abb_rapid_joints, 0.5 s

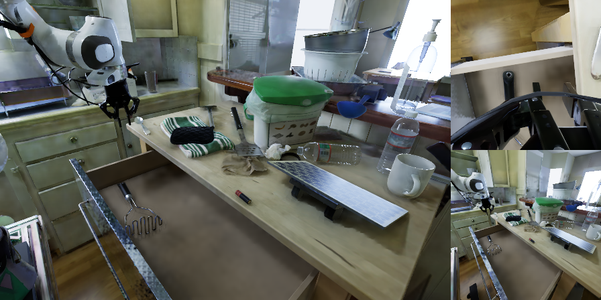R joints 61 -2 -24 -135 3 141 132, 417 329 71, 7 12 -99, 99 -13 5, 30. Camera 169 -529 389, 59 66 -46, 76 -65 2
MoveAbsJ [61.2,-1.6,-23.8,-135.0,2.8,140.9,131.8], vmax, fine, tool0;
g_MoveTo 29.9;

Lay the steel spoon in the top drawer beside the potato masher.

MoveAbsJ [60.7,12.6,-23.3,-117.7,10.6,135.2,130.1], vmax, fine, tool0;
g_MoveTo 30.0;
